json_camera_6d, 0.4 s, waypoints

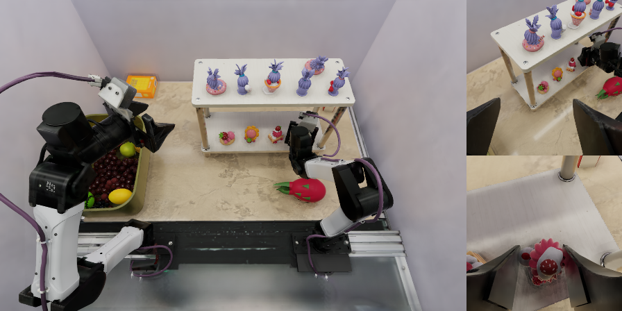R 266 -87 1027, 28 -62 73, 96 26 -15, 52. L -181 -94 604, 61 -61 51, 79 54 -29, 86. Camera 954, 1 -49 -87
{"right": {"position": [0.266, -0.087, 1.027], "rotation": [0.096, -0.742, -0.664, 0.956, 0.255, -0.146], "gripper": 0.052}, "left": {"position": [-0.181, -0.094, 0.604], "rotation": [0.098, -0.582, -0.807, 0.789, 0.540, -0.294], "gripper": 0.086}}

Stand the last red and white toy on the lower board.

{"right": {"position": [0.269, -0.084, 1.028], "rotation": [0.097, -0.743, -0.662, 0.955, 0.257, -0.148], "gripper": 0.011}, "left": {"position": [-0.181, -0.093, 0.604], "rotation": [0.099, -0.582, -0.807, 0.789, 0.540, -0.293], "gripper": 0.086}}
